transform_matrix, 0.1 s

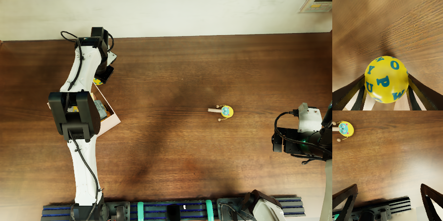R 193 -353 196, 26 -14 -96, -15 -98 10, 95. L 524 301 46, 13 33 -93, -41 -84 -36, 55. Camera 71 25 792, 36 -1 -93, -3 -100 0
right matrix: 0.953 -0.154 0.261 0.193 -0.122 -0.983 -0.136 -0.353 0.278 0.098 -0.956 0.196; gripper: 0.095
left matrix: 0.901 -0.413 0.133 0.524 -0.433 -0.839 0.331 0.301 -0.026 -0.356 -0.934 0.046; gripper: 0.055

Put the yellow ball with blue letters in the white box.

right matrix: 0.953 -0.154 0.261 0.194 -0.122 -0.983 -0.136 -0.353 0.278 0.098 -0.956 0.196
left matrix: 0.902 -0.398 0.167 0.530 -0.431 -0.839 0.332 0.285 0.008 -0.372 -0.928 0.081; gripper: 0.014
